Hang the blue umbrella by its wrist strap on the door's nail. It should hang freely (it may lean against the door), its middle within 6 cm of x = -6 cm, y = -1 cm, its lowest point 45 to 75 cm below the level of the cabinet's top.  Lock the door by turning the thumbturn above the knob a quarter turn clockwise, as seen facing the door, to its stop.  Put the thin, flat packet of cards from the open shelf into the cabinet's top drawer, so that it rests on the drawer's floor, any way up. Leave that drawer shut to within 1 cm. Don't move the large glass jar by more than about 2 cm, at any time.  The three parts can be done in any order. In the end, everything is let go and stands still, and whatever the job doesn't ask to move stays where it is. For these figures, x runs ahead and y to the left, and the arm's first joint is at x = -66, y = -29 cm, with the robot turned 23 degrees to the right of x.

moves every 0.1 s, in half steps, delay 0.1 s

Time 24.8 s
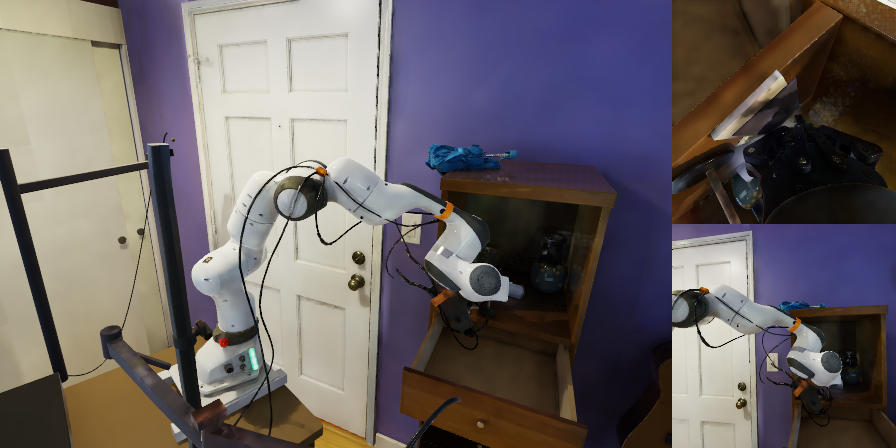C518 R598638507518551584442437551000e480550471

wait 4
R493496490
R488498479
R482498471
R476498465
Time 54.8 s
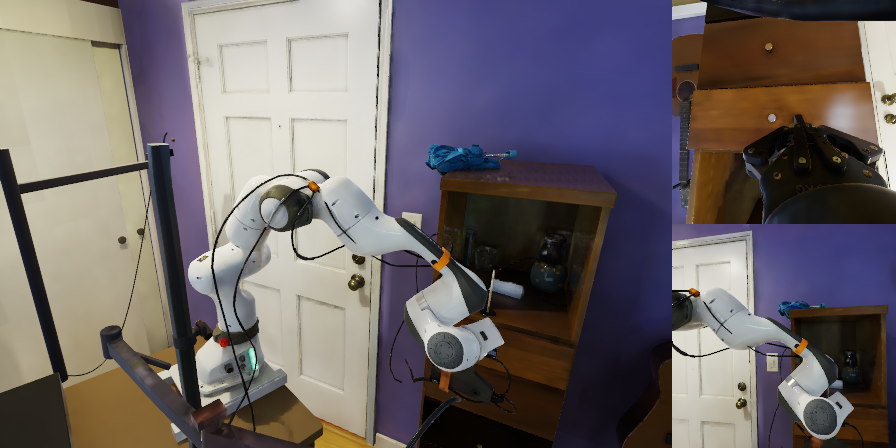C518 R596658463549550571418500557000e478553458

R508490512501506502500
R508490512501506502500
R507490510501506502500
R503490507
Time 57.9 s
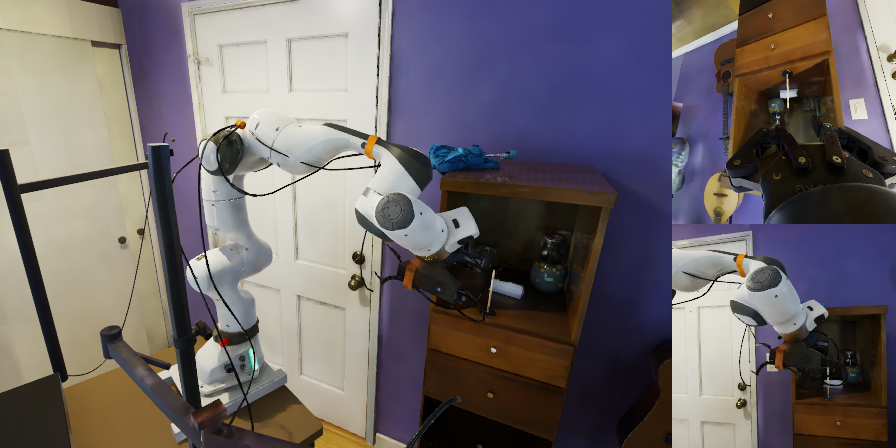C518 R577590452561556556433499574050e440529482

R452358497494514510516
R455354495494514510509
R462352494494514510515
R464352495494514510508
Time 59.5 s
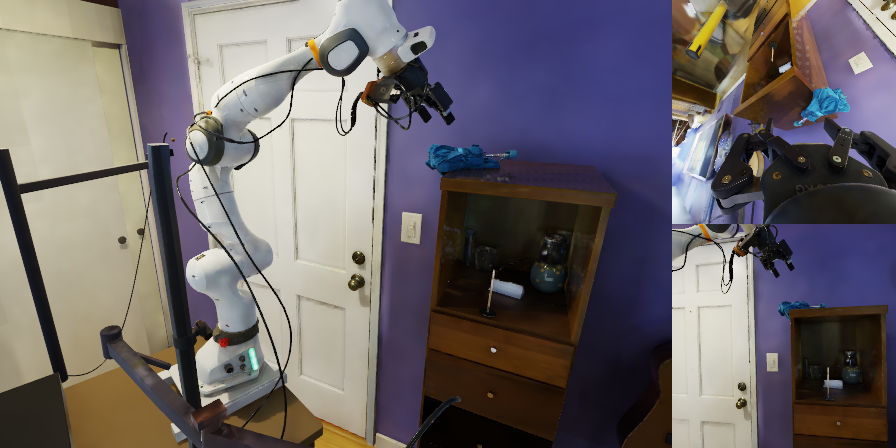C518 R564511482563575522467500594086e426527500

R517472470500506504500
R516488459502504504500
R513492463
R508492471
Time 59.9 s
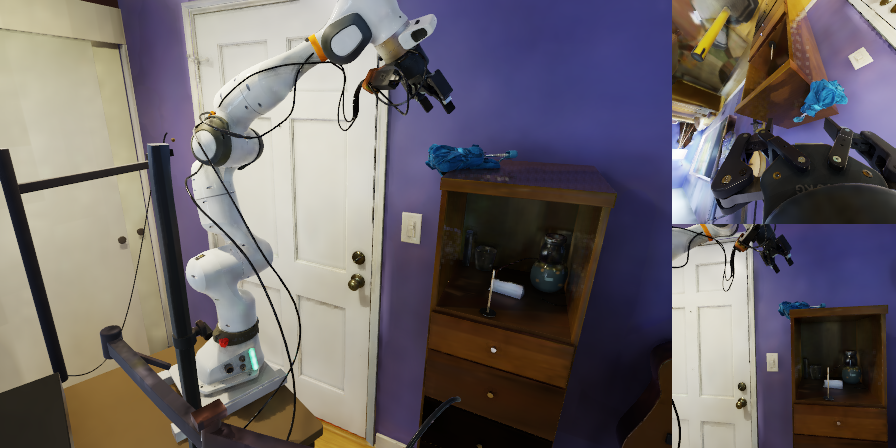C518 R565507483562576520470499595086e430527497

R505488482
R501486493
R497488499
R497492504
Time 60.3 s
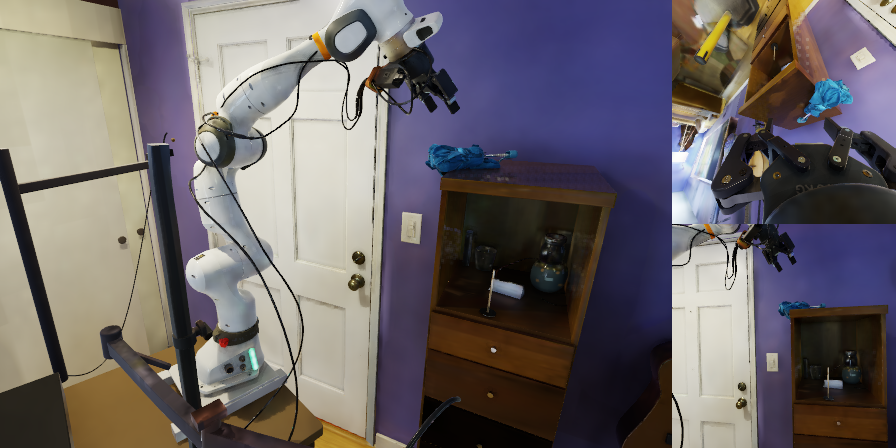C518 R566507480561577520471499596086e433527495

R497498504
hold
R499504498
R499504498
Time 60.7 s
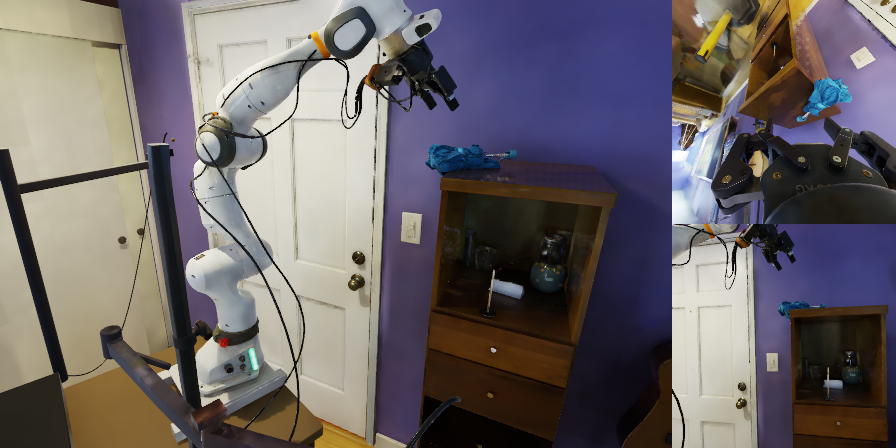C518 R566506480562576519471499596086e433527495

R499504498
R499504498
R500504500
R500504500
R500504500
R500504500
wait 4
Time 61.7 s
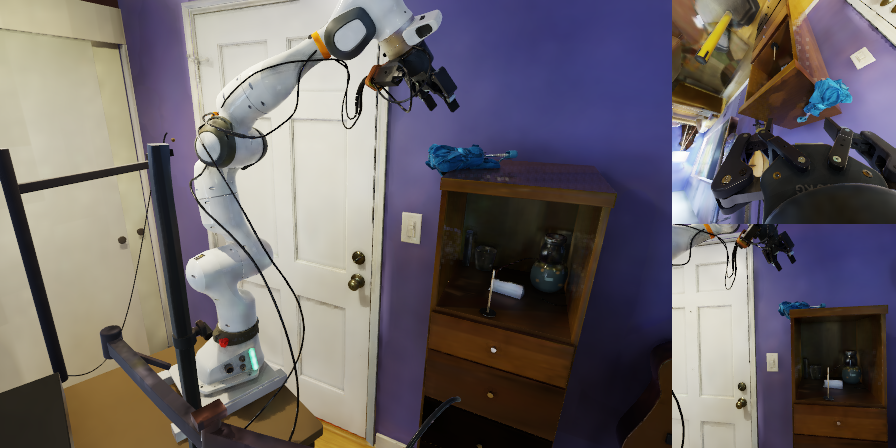C518 R566506480561577519471499596086e433527495

hold
R516510523499506503500
R534520543498512505500
R546524558498514505500
R558526565500516504500
R564524564502518504500
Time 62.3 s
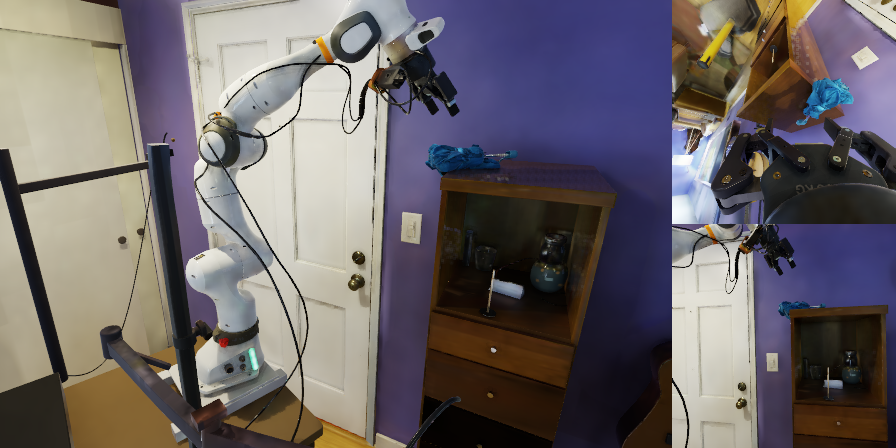C518 R569509486559579515475500597086e434527496

R564522558502518504500
R567520561504518503500
R569514564504518503500
R567508561505516502500
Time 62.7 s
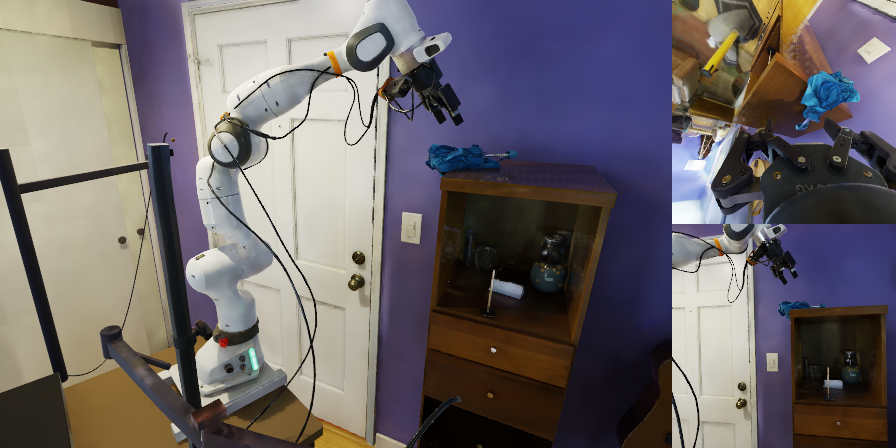C518 R577517497557582506486502599086e439528495

R571506564507516501500
R572506563507516501500
R569506560510514502500
R555502545512510501500
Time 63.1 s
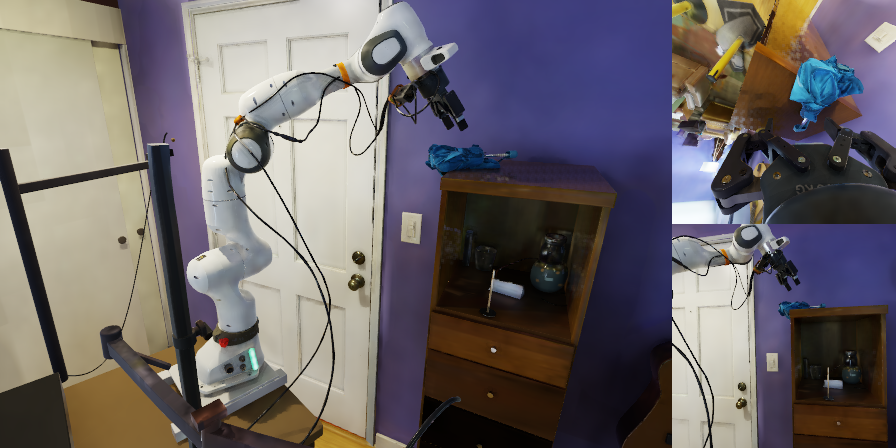C518 R584520506556583500494504600086e446529493

R546502536512508503500
R537500526511508504500
R533500526509508505500
R529502528509506505500
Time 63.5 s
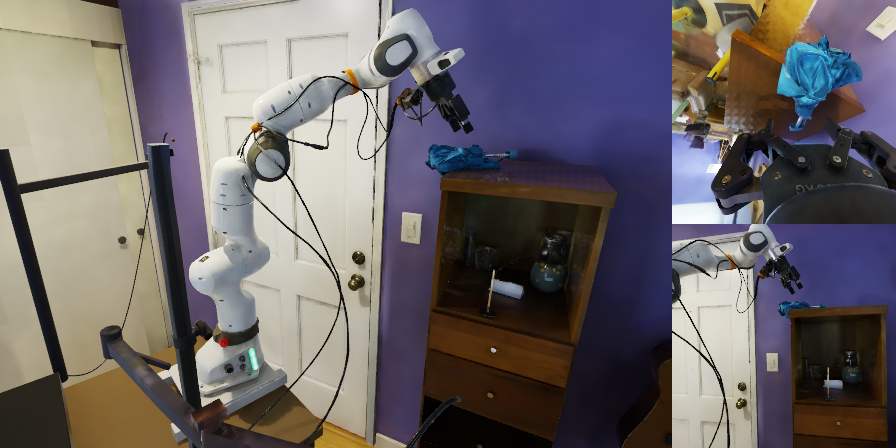C518 R590522511555583498499503600086e455532490

R527502525509506505500
R525502519511506504500
R524502517510506502500
R522504514508504503500
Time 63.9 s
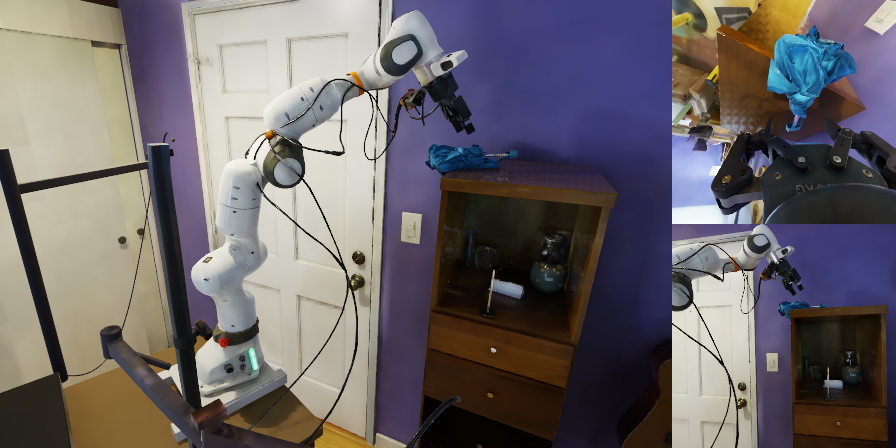C518 R593522515554584497501503600086e462535490

R520504513506504504500
R517504512506504504500
R515502508506504504500
R512502503505504502500
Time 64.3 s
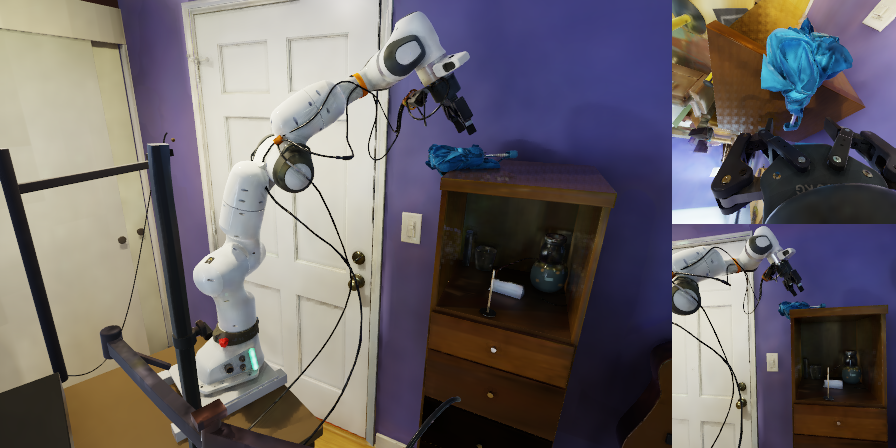C518 R595523517553584497502502600086e466537491

R509502500505504502500e522514505
R507502497505504502500
R505502497505504502500
R504502500505502502500
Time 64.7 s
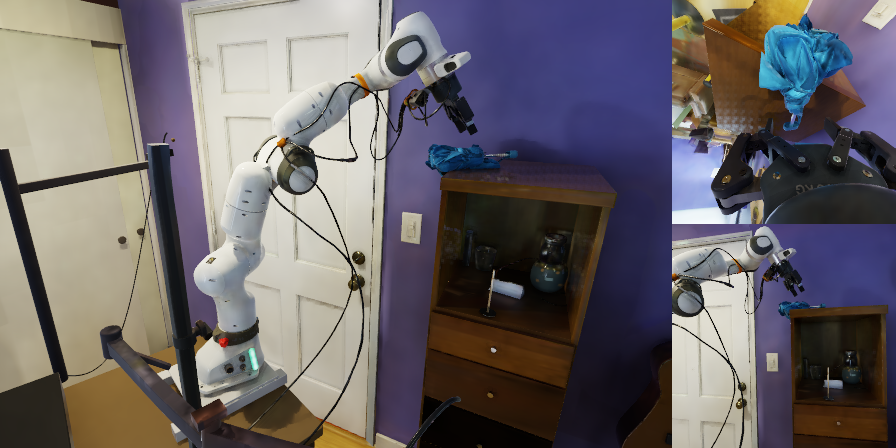C518 R595523517553585497503502600086e468538492

R505502502
R505502502
hold
hold
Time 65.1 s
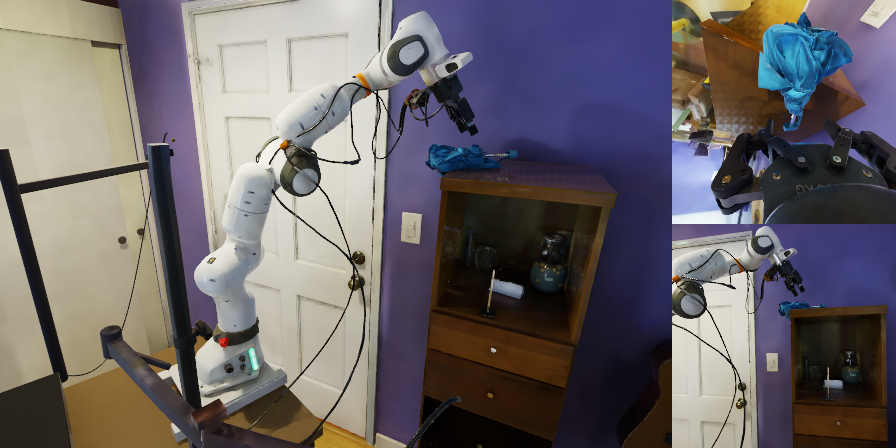C518 R596523517553585498504500600086e470539492

hold
hold
hold
hold
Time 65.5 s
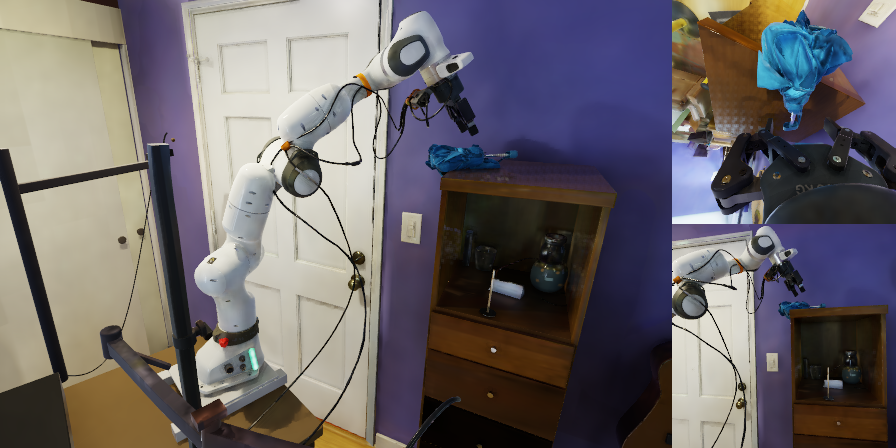C518 R596523517553585499504499600086e470539492

hold
R505528497499500498500
R510550497498500496500
R511556495
R507562492496502497500
R503560492496504497500
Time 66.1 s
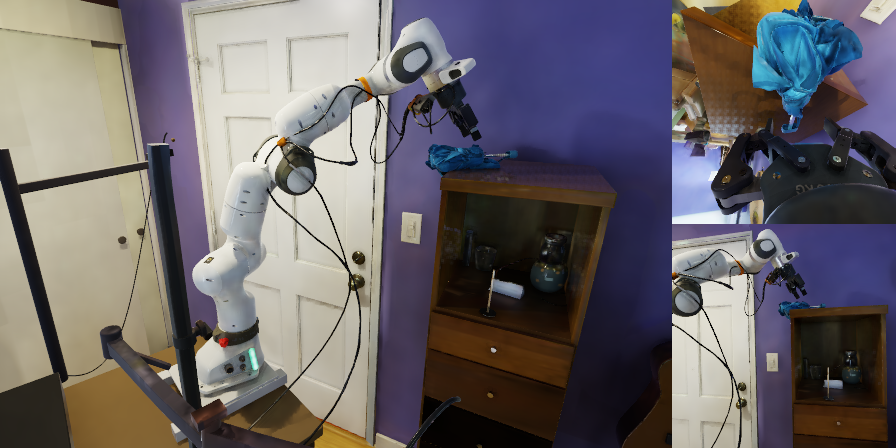C518 R599527518554584500502498600086e467538490

R502556495496504495500
R499546494
R498540492
R498534492
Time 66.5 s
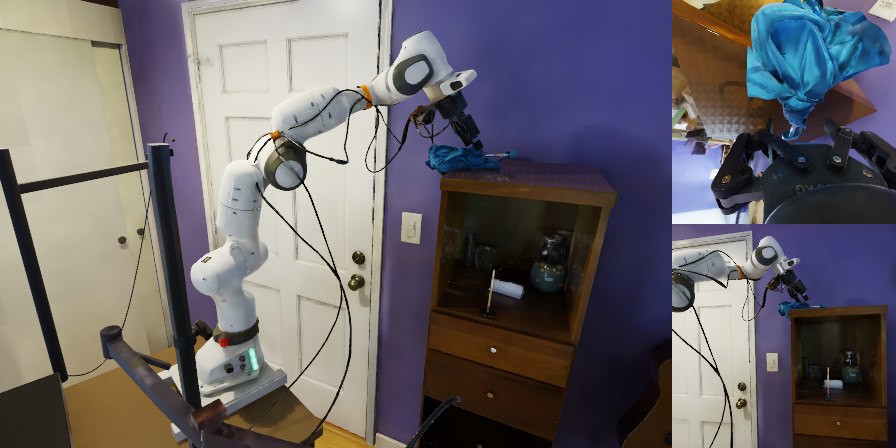C518 R601534518555584499503499600086e463535489

R501530493
R502526495
R504526494
R504524494
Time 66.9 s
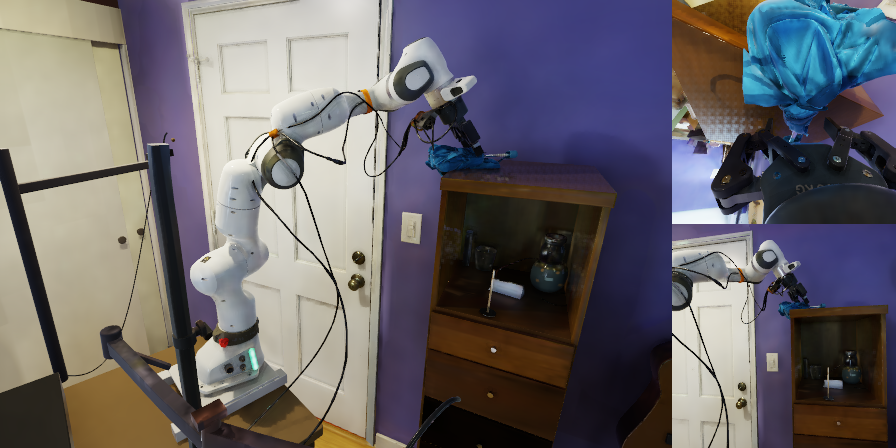C518 R602538518555584498503500600086e462535489

R501520493
R499514494
R497510493
R497506493
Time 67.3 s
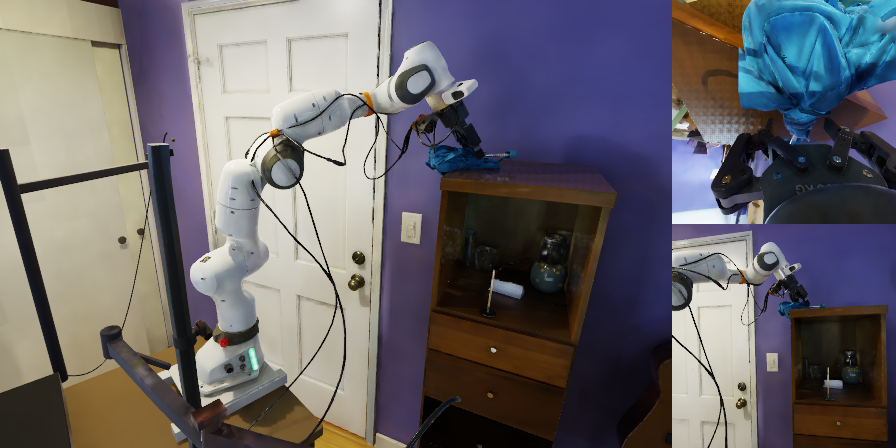C518 R603539518555584498503501600086e462535488

R495506494
R495506494
R495508494
R494508496
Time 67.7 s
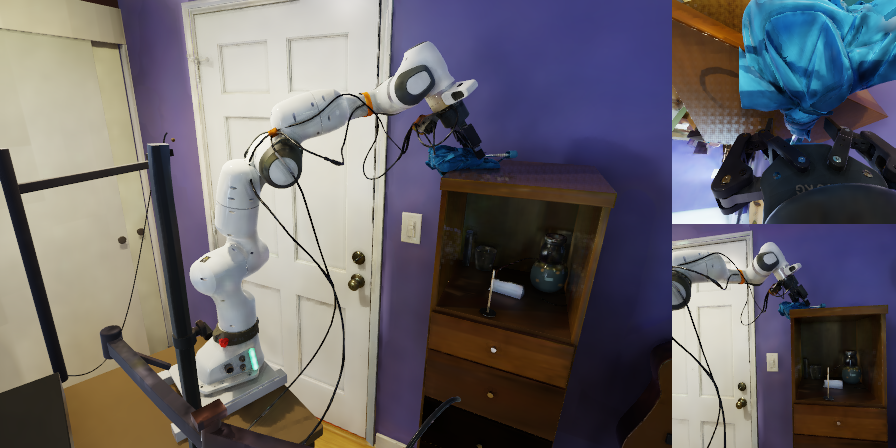C518 R603539517556583498504500600086e461534488

R497506499
hold
hold
hold
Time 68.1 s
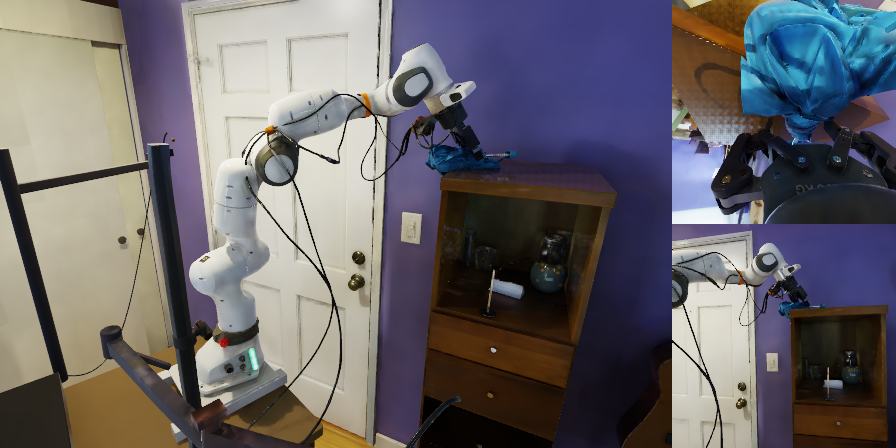C518 R602540517556583497504500600086e459533489

hold
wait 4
R502498504502498499460
R502498504502498499460
R501498502500498500460
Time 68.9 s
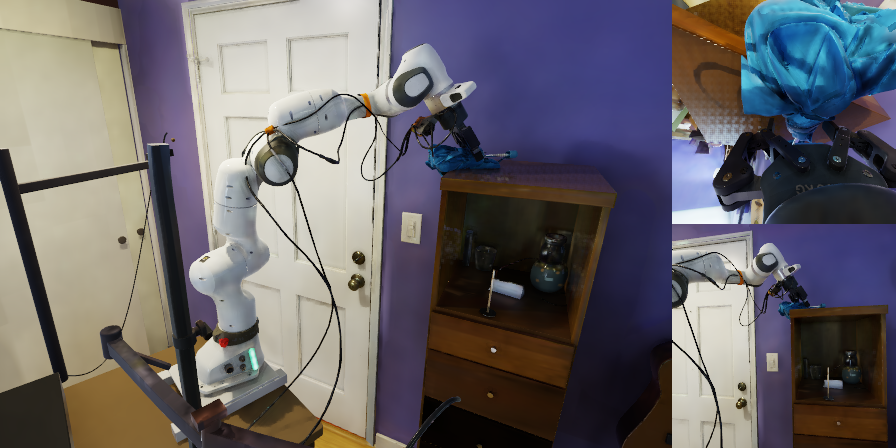C518 R602540517556583498504500600077e459533489

R500500500500498500460
R499500498500500500460
R501500497500500500460
R501500497500500500460
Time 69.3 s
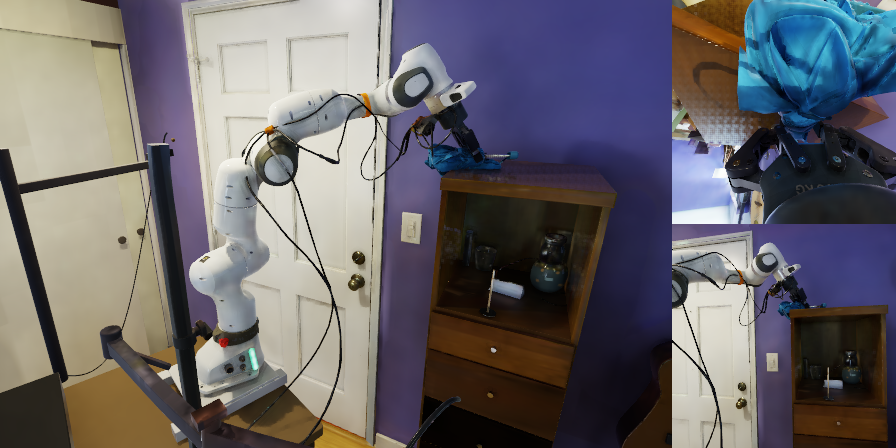C518 R602540517556583498504499600050e459533489

R501500497500500500460
R501500497500500500460
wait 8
R487472500
R474442501
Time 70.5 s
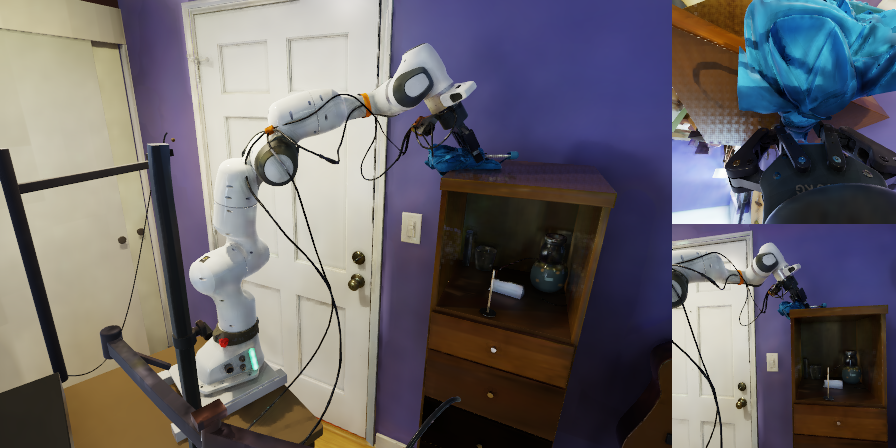C518 R602540517556583498504499600050e458533489

R461424501498492496490
R449416505495486494490
R441428506492474488490
R436446504490466483490
